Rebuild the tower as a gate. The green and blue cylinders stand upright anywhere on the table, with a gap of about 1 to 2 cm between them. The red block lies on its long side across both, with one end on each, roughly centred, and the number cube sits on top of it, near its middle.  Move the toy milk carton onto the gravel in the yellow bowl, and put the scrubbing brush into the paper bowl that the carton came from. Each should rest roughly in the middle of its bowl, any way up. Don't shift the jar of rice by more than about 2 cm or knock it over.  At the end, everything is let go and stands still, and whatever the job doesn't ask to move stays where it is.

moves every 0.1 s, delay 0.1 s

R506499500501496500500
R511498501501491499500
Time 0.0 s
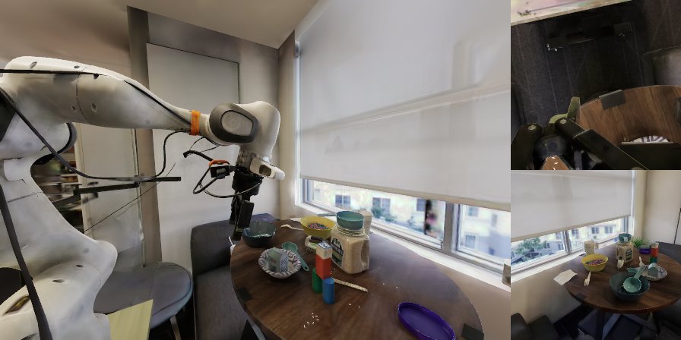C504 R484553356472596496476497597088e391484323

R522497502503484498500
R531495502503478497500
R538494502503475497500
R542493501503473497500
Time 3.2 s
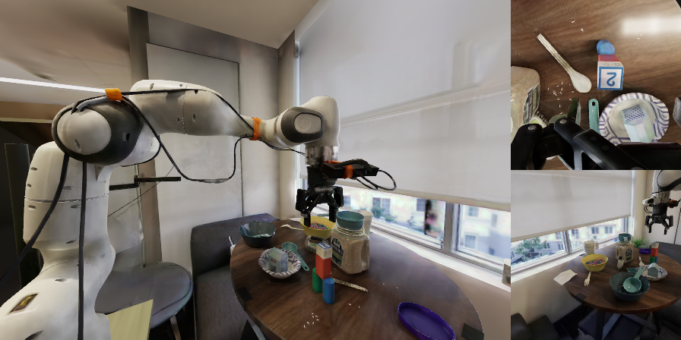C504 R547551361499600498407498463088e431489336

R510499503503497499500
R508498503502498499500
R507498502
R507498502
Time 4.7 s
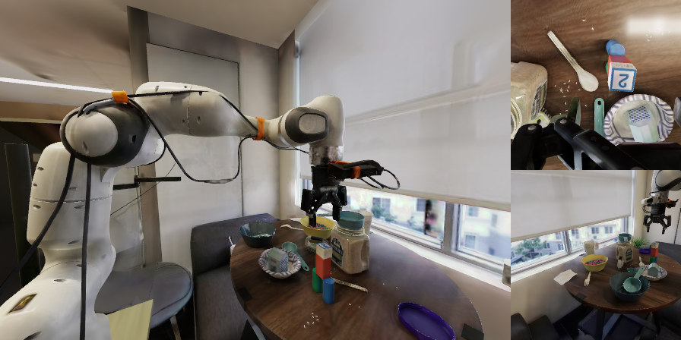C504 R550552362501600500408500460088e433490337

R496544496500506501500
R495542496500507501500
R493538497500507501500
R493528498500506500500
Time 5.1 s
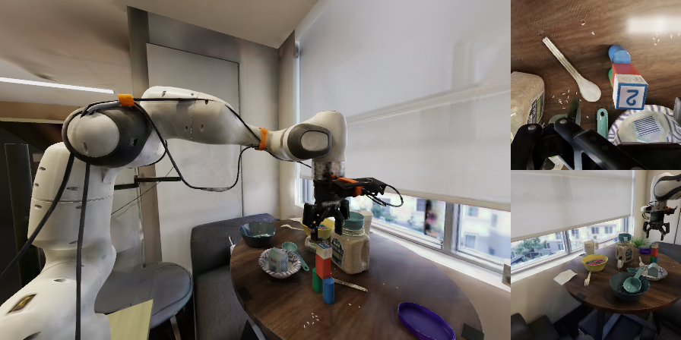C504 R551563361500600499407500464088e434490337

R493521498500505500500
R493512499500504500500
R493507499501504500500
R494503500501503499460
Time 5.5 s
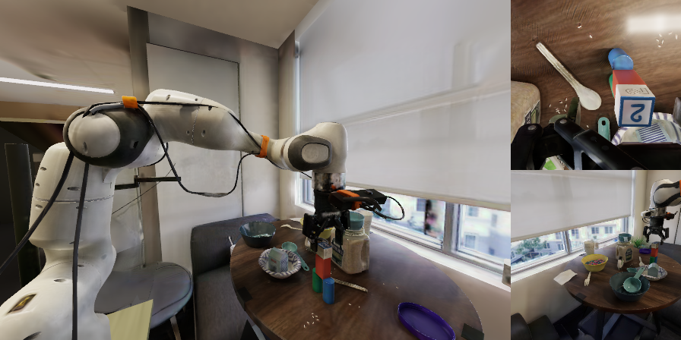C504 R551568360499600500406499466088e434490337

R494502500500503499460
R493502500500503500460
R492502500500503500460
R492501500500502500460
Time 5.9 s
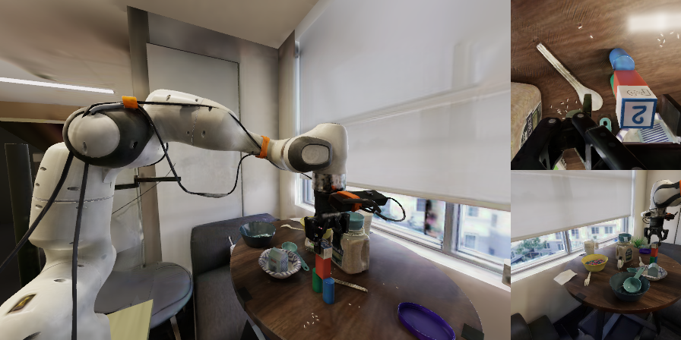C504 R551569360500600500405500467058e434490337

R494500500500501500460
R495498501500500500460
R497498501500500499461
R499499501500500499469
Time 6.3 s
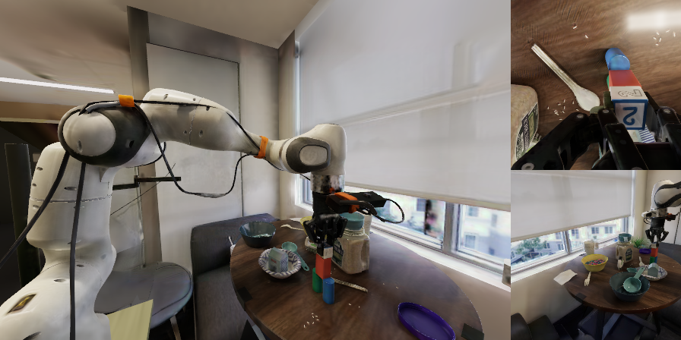C504 R550569360500600500405500468031e433490337

R500500501499500500470
R500500500499500500470
hold
hold
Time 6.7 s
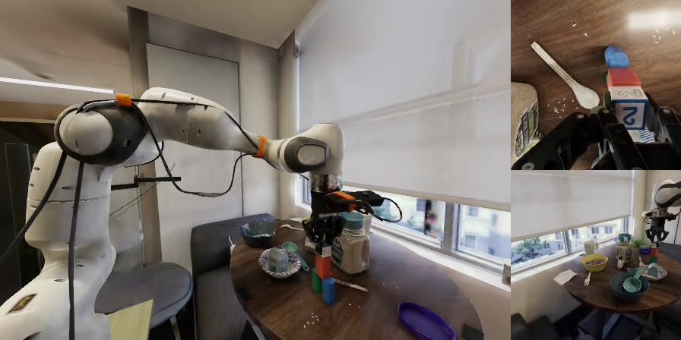C504 R549569361500600501405500469031e432489336

R502500498
R502500498
R495489497
R488478495
R473478492
R459482490
R448489488
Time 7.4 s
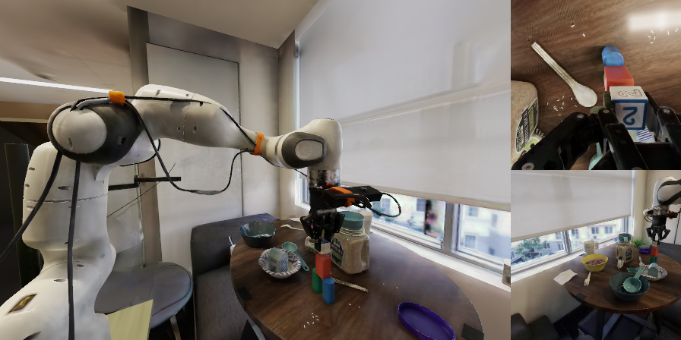C504 R546564359501600500405501469031e428488335

R453496489
R452506489
R453514489
R452520489
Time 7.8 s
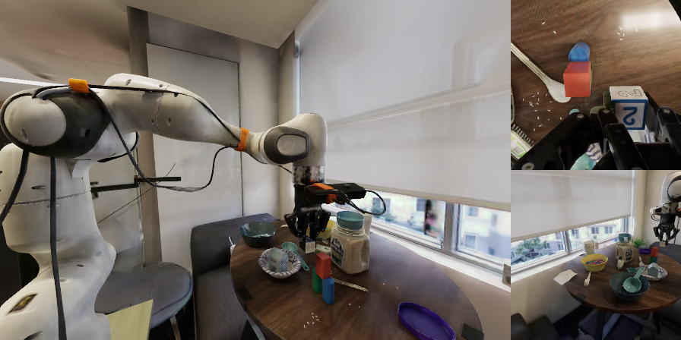C504 R533564356499600500405499469031e417485331

R464516491
R474524494
R482532496
R487540497
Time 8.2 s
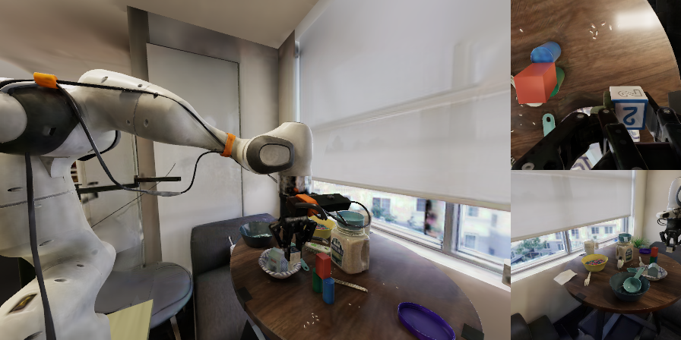C504 R524571355499600500405499469031e410484328

R491547497
R495548497
R498544497
R501543497
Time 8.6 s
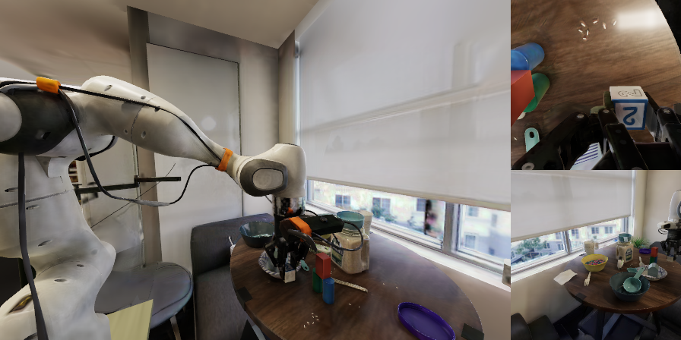C504 R521585355500600500405500468031e410484328

R503543497
R505536497
R505528496
R505516497
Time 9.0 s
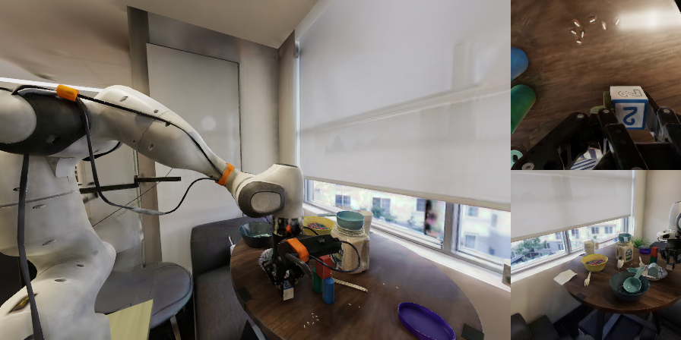C504 R521597355500600499405500468031e413484329

R505507497
R505501497501500500524
R505499497501500500524
R505499497501500500524
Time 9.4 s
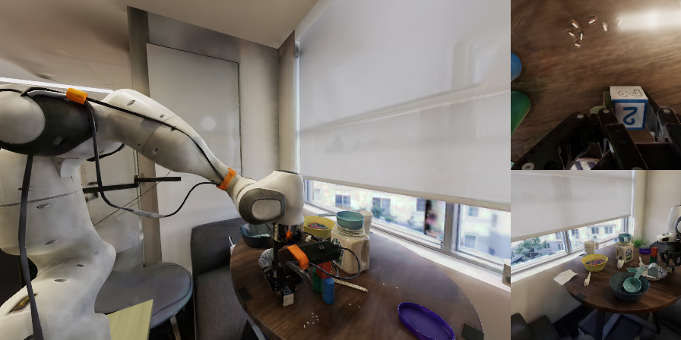C504 R521598354500600499405500468039e415484329

R505499498501500500516
R504499499501499500507
R503499501
R503500502
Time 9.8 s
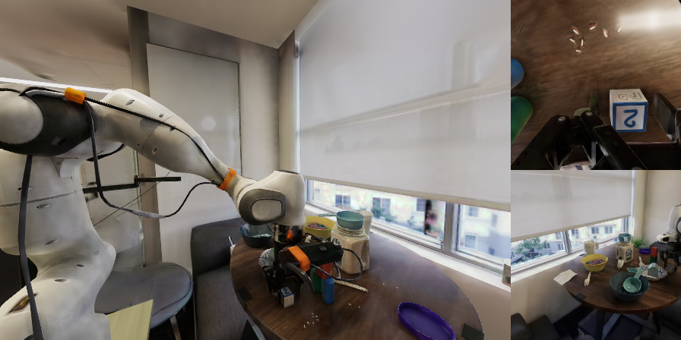C504 R522598353500600500405500469055e415484329

R502500502
R501501502
hold
hold
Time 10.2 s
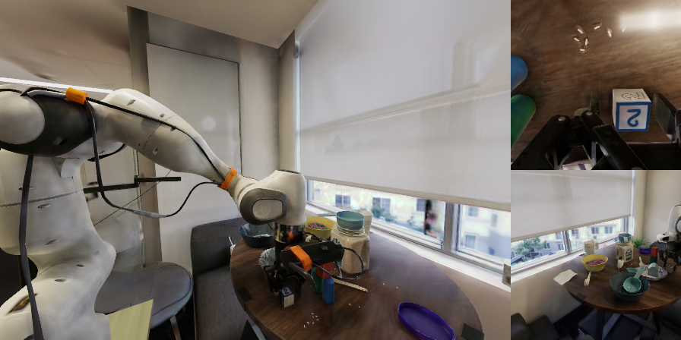C504 R522598354500600500405500468055e415484329

hold
R499488500
R499475500
R498455499495500499500
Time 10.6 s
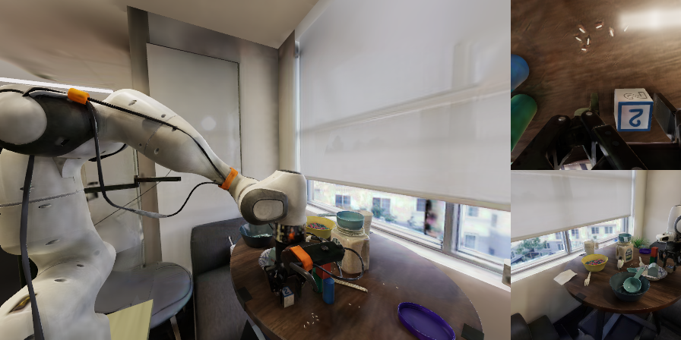C504 R523597354500600500405501468055e415484329

R496437498491499497500
R495425498487499495500
R494419498484499494500
R502424500481499493500
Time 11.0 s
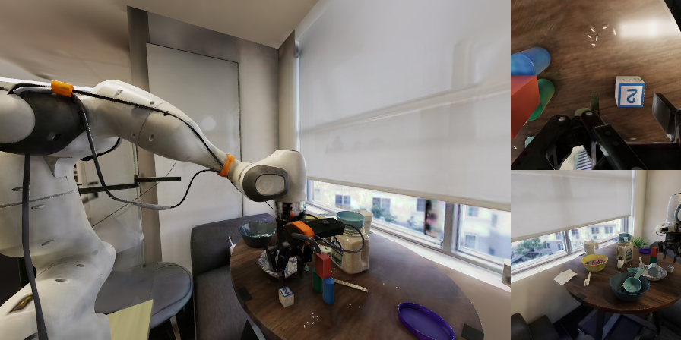C504 R524579355503600493406501465055e411484329

R512430502478500492500
R525454507479500492508
R535475511480501493508
R541492512483502495505
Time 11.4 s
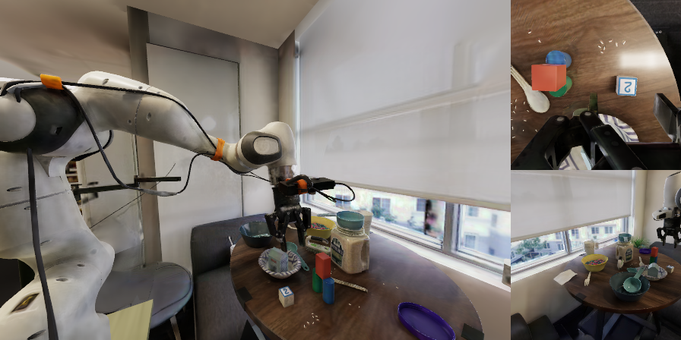C504 R528561358512597477408502461063e410484330

R534501507487502497500
R531503506489503497500
R527501504490503497500
R523498504490503497500
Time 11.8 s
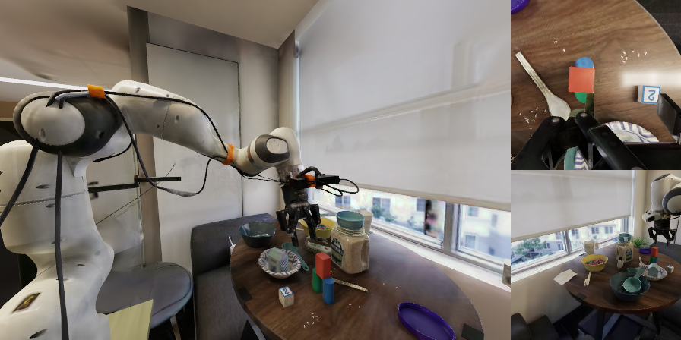C504 R538563361514594468408501460063e419485335

R520496504491502497500
R517496504492502497500
R514496502493503497500
R512496501493503497500
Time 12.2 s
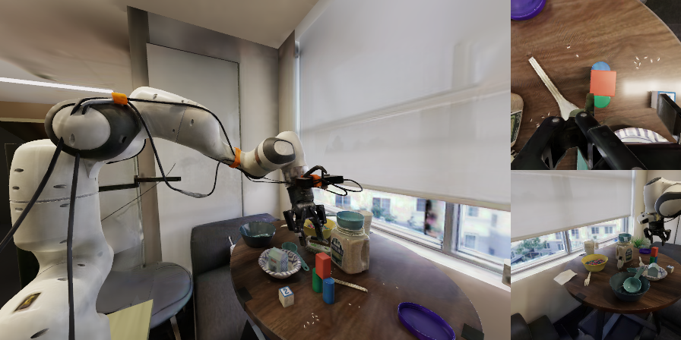C504 R543564363516592464409500459063e424487338

R511496501494503497500
R510496501494503497500
R510496501494502497500
R507496500494503497500
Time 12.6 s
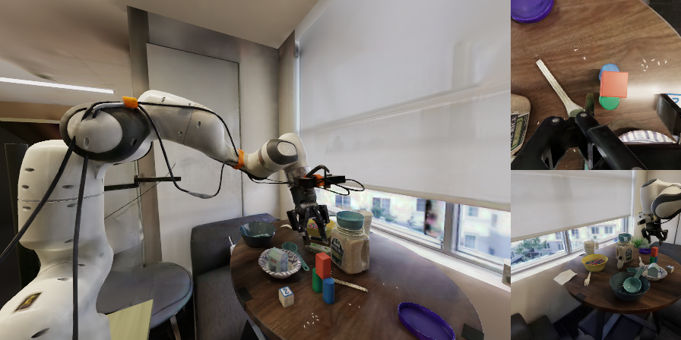C504 R546564364516591462409500459063e427488339

R504495499495503497500
R502495498496503498500
R501495497496503498500
R500495496496503498500
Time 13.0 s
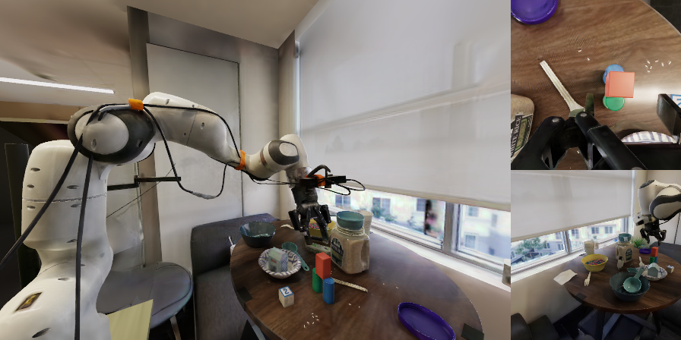C504 R547564364517591461409499460063e428488340

R500495496496502498500
R500496498497502498500
R500497499
hold
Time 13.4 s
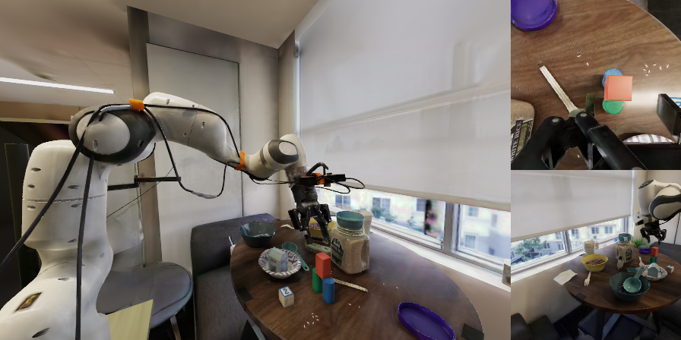C504 R547563364517589458408500461063e428488340

hold
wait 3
R502512497
R503522494
R505533491500501500500
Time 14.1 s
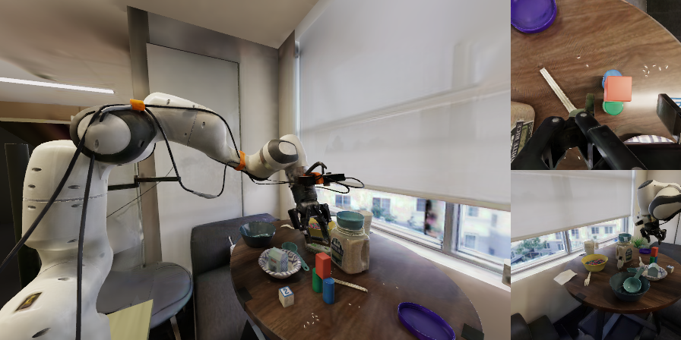C504 R547564363517589457408499462063e429489341

R506541489501502499500
R506541489
R505537489
R504528492
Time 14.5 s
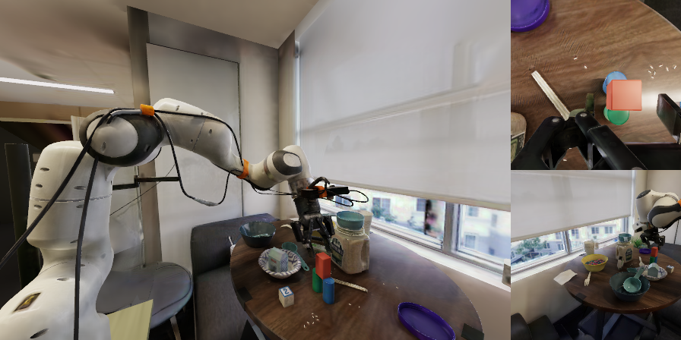C504 R549575361515589456407498464063e432490341

R502520494
R501512496
R500507497
R500504497502500498460
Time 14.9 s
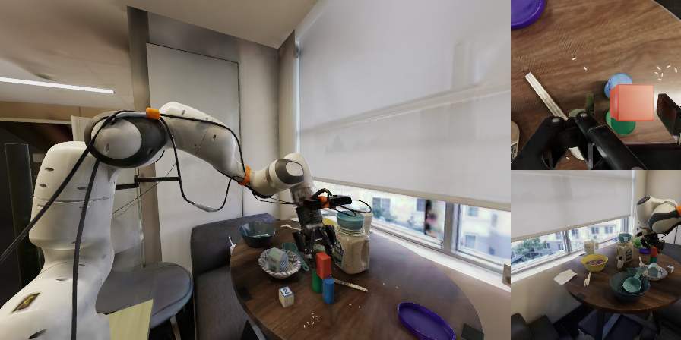C504 R549580360515589456407498464063e433491342

R500503497502500498460
R500503497501500499460
R500503498501499499460
R500502498501499499460
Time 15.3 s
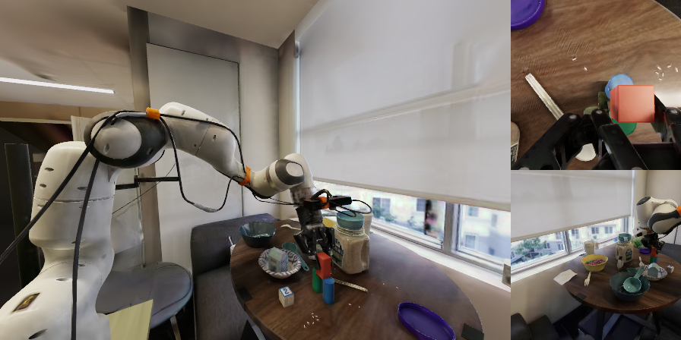C504 R549580360515589456406499465032e433491342

R499502498501499499469
R498502498501500500470
R497501498501500500470
R497501499500500500470
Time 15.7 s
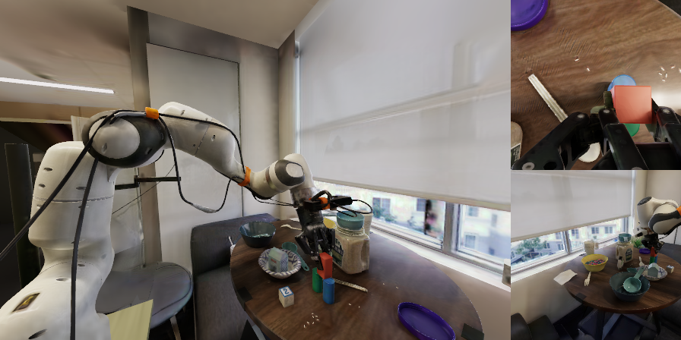C504 R550580359517589457407500464030e433490341

R497501499
R497501500
R498501500
R498501500
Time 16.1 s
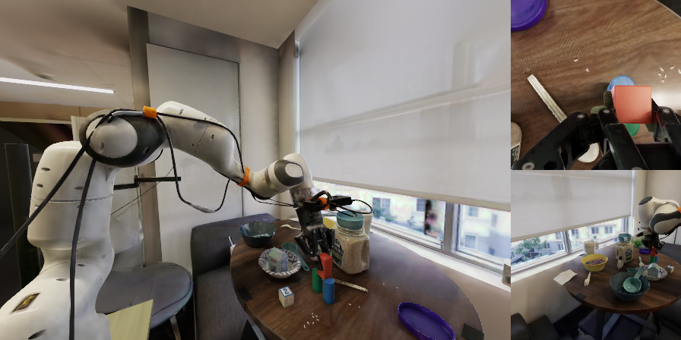C504 R550580359517589458407501464030e432490341

R497493500502500502490
R496483500504500502490
R496480501511500505490
R497476503518499508490
R498477503523498510490
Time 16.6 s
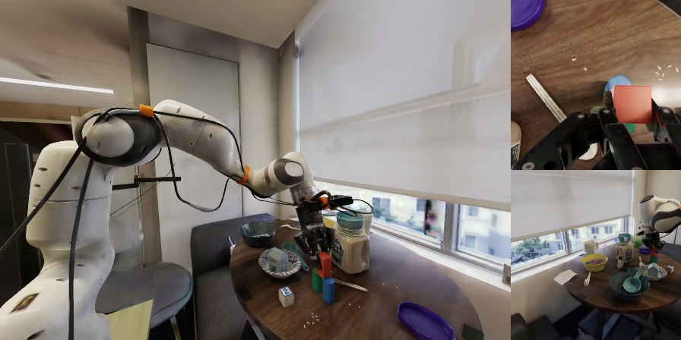C504 R548579359514592464406500465030e431489339

R501477503526498510490
R503482505526497511490
R504486507526497511490
R504489509526496511490
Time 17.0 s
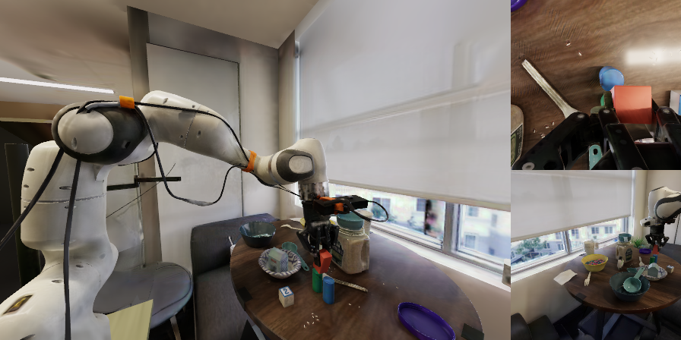C504 R547575358504599488406500466030e430489336

R505491510527496511490
R507491510527496510490
R508492510527496510490
R509492511527496510490
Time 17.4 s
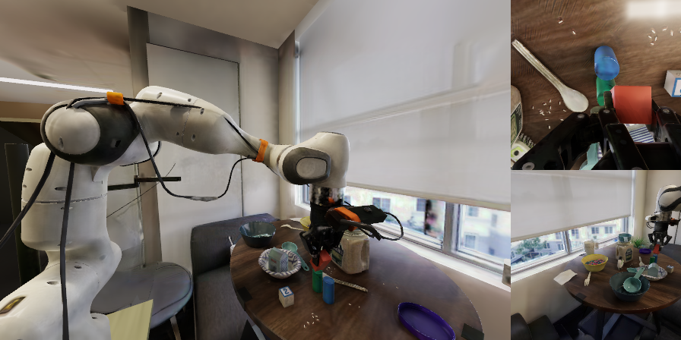C504 R545575358495599514406500466030e432489333

R510492511527495510490
R511491511527495510490
R512491511527495510490
R512490511528495509490
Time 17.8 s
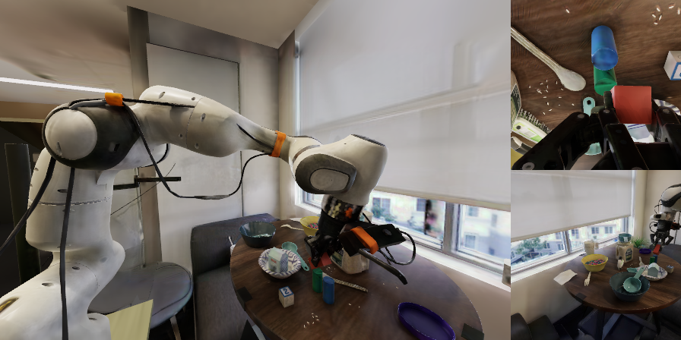C504 R545575359484591538406498465030e438492330

R513490511528495509490
R513490510528495509490
R513490509529495508490
R513494509529495508490
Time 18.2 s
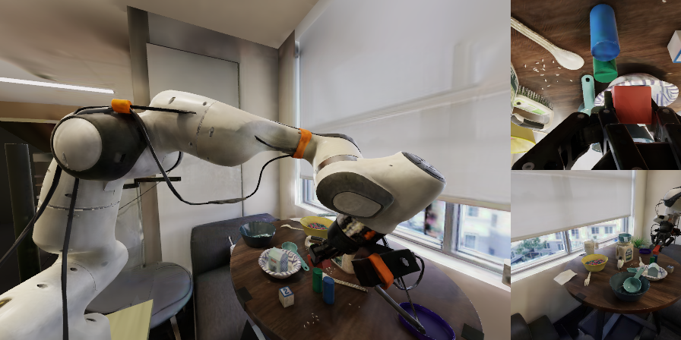C504 R544575360475576559407497465030e446496327

R512497508528495507490
R512497508522495505490
R512497508518495503490
R512496509515495501490
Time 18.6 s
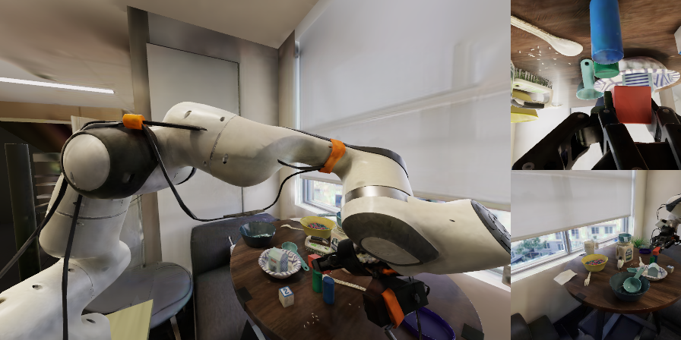C504 R545578360468560574407496464030e453502323

R511494509514495501490
R510495508514496501490
R510496506515496501490
R510494505512497499490
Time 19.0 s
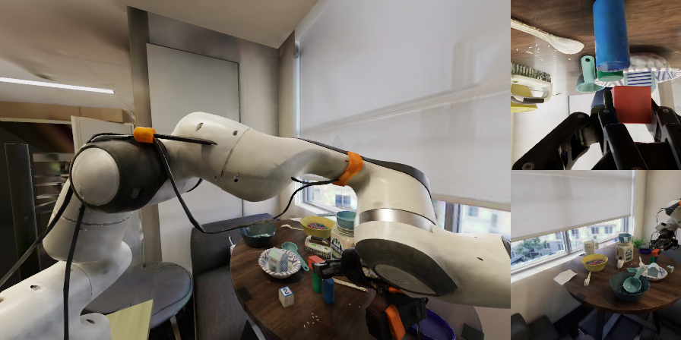C504 R545580361466552578407495462030e457506321

R510492504510497498490
R509489504507497497490
R509487505506496497490
R508486506505496497490
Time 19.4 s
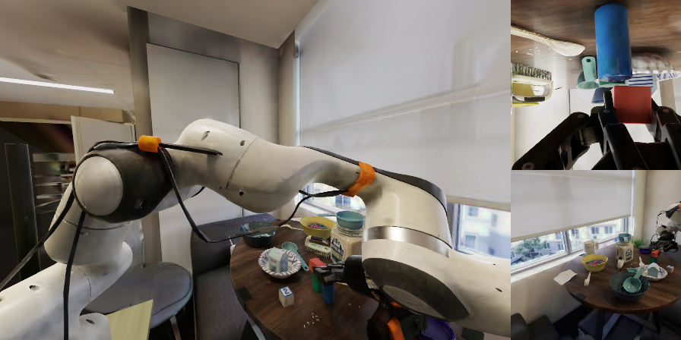C504 R545581361465548580407495463030e460508320

R508487505505496497490
R508490504504497497490
R507494501503498497490
R505497500
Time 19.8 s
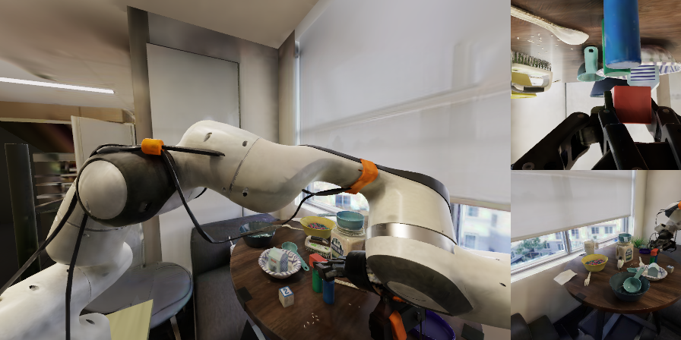C504 R547578362464546581409499460030e461509320

R503499499
hold
hold
hold
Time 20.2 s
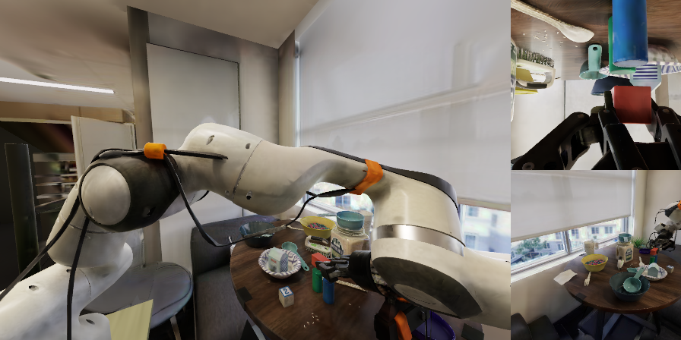C504 R548578362464546581409500459030e462510320

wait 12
R499503501
R499506501
R499508501
R500510501
R501512501
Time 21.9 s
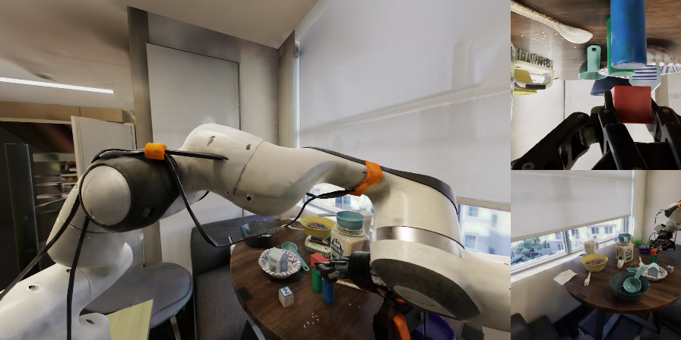C504 R547579362463545581409500459030e462510320

R502513501
R503511501
R503509501
R504508501
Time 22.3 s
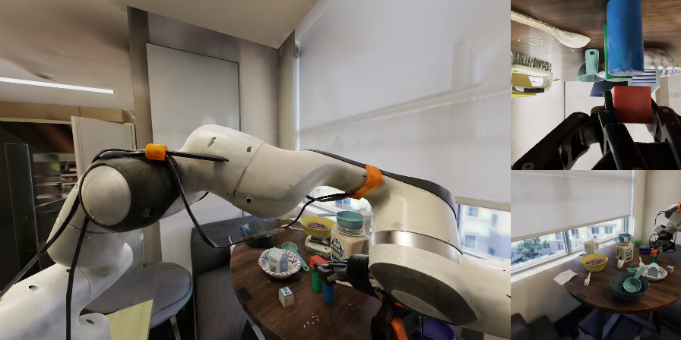C504 R546581362463545582409499459030e462510320

R504507501
R504507501
R504507501
R503506501
R502505501
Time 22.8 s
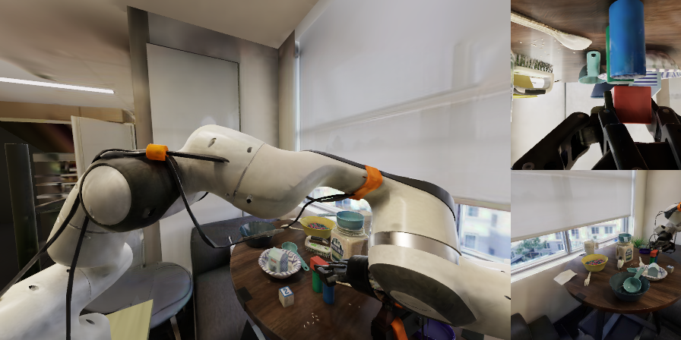C504 R547581362464545582409500460030e462510320

R501503500
R501502499
hold
hold
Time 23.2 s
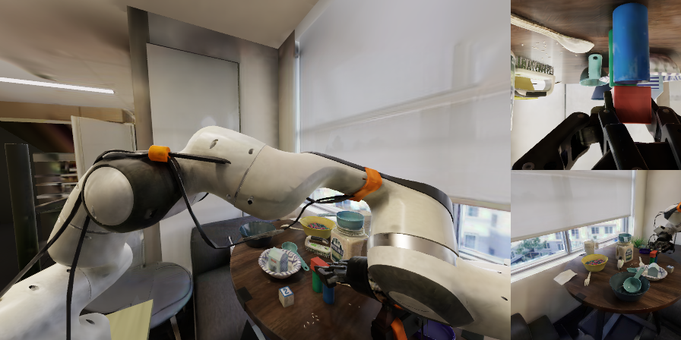C504 R547582363464545582409500459030e462510320

hold
hold
R500500499500500500528
R500500499500500500528
R500500499500500500528
